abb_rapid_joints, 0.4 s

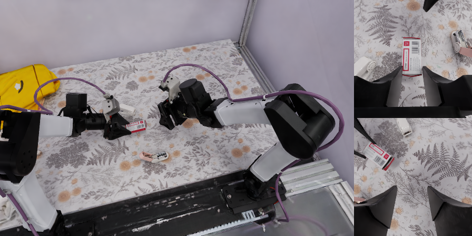R joints 30 83 36 12 -10 1, 313 -88 88, 62 56 -55, 61 -78 -11, 58. L joints -18 107 50 11 63 42, 321 58 62, 3 -94 -35, -100 -2 -1, 37. Camera -194 5 795, 56 -15 -81, -25 -97 0
T_ROB_R: MoveAbsJ [29.7,83.0,36.3,12.0,-10.5,1.0], vmax, fine, tool0;
T_ROB_R: g_MoveTo 57.8;
T_ROB_L: MoveAbsJ [-18.1,107.2,50.0,11.2,63.4,41.8], vmax, fine, tool0;
T_ROB_L: g_MoveTo 36.6;

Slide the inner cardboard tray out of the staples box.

T_ROB_R: MoveAbsJ [24.4,93.6,41.8,10.9,-32.8,-19.8], vmax, fine, tool0;
T_ROB_R: g_MoveTo 53.7;
T_ROB_L: MoveAbsJ [-18.2,113.1,47.4,17.5,62.9,42.4], vmax, fine, tool0;
T_ROB_L: g_MoveTo 33.8;
